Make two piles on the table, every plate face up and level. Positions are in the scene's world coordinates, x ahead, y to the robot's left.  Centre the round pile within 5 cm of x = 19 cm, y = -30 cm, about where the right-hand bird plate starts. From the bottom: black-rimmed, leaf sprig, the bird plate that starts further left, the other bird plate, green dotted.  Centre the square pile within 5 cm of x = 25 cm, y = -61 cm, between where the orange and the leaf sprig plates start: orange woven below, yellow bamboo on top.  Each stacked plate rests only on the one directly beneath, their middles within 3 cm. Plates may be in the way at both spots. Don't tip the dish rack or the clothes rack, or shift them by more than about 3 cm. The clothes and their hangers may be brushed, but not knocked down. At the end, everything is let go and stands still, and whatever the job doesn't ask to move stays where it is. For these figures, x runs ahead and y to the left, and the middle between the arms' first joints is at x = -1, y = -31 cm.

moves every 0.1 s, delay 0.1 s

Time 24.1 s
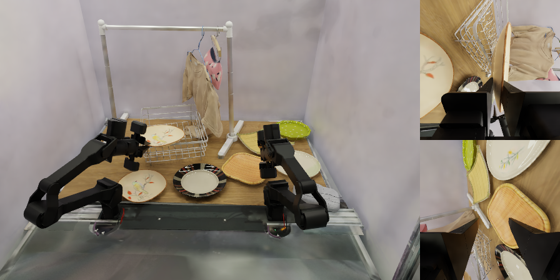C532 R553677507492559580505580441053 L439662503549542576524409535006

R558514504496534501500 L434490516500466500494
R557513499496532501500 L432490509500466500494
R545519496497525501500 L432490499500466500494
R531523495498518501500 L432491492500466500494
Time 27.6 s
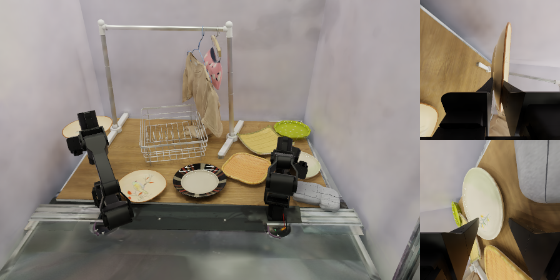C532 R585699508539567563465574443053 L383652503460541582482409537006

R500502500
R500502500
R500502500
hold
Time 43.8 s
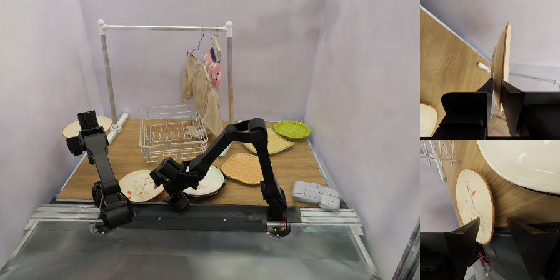C532 R449701474439569540557572462050 L383652503460541582482409537006

R489500508
R489500508
R489500507
R488499507
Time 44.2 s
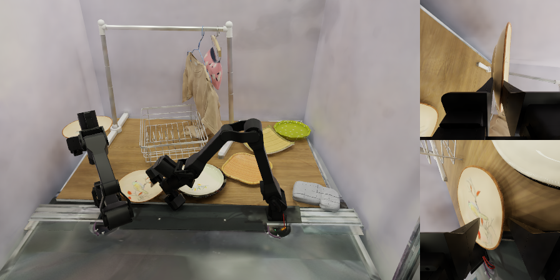C532 R444701477439569540557572462050 L383652503460541582482409537006

R491500505
R495501504
R501501500500500501460
R505500497500500501460
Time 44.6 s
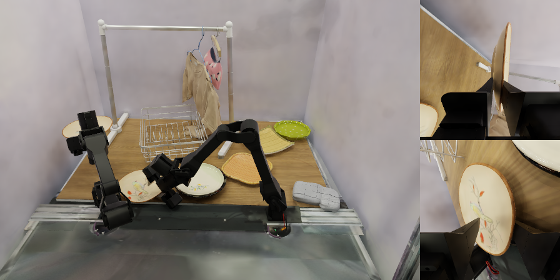C532 R442701479439569540557572462050 L383652503460541582482409537006

R504500497500500500464
R501498499500500500485
R500499500500500500493
R500500500500500500493
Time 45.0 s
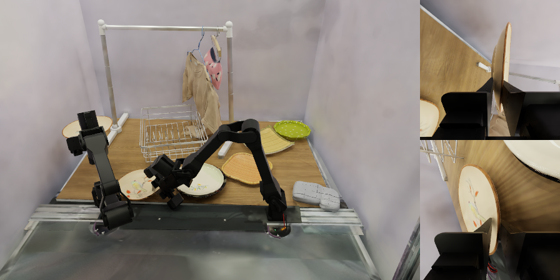C532 R443701479439569540557573462007 L383652503460541582482409537006

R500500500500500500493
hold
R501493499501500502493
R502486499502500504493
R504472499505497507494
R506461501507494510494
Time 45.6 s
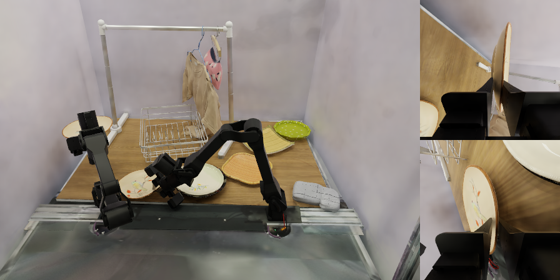C532 R444698478437566540555575464006 L383652503460541582482409537006

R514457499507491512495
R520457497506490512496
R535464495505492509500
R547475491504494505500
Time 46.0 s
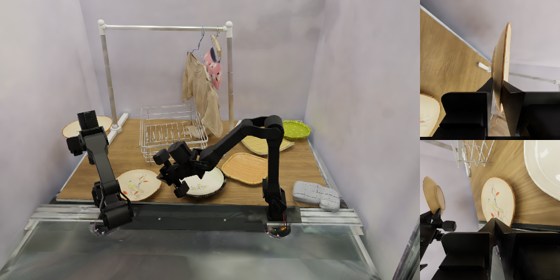C532 R448683478424553538547585475000 L383652503460541582482409537006

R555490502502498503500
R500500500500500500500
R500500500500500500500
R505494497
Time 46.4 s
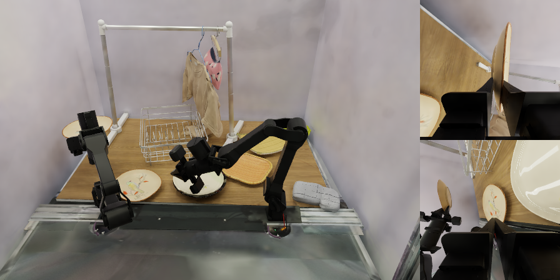C532 R461677477420549536544587480000 L383652503460541582482409537006

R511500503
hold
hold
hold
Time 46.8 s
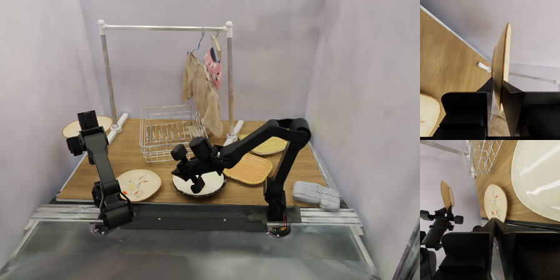C532 R463677477420548536544588480000 L383652503460541582482409537006

hold
R494502500499501498514
R488505500498503496509
R474511500495506491532
R464516499493508486519
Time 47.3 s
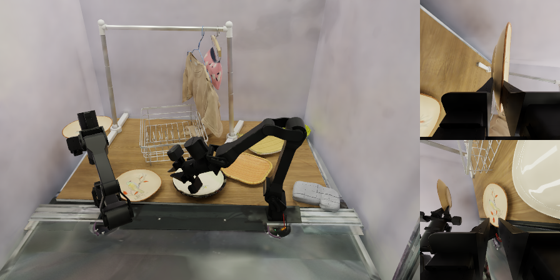C532 R459678477423552537547585478016 L383652503460541582482409537006

R463521499493508486533
R468527498493507488514
R481525499496504493510
R493520499
